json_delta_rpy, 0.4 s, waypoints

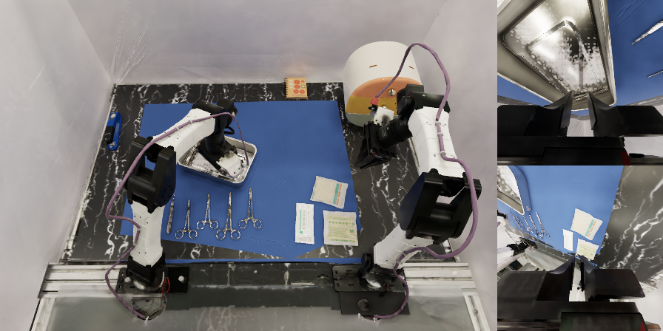R 283 -287 171, 15 42 -89, 1 -91 -42, 13. L 385 155 58, 2 2 -100, -71 70 0, 29. Camera -174 15 944, 50 2 -86, 0 -100 -2

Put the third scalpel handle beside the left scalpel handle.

{"right": {"position": {"x": 0.0, "y": 0.1, "z": -0.2}, "rotation": {"roll": 0.1, "pitch": 0.0, "yaw": 0.0}, "grip": 0.13}, "left": {"position": {"x": -4.9, "y": -2.5, "z": -38.8}, "rotation": {"roll": 0.0, "pitch": 1.4, "yaw": 0.0}, "grip": 0.33}}
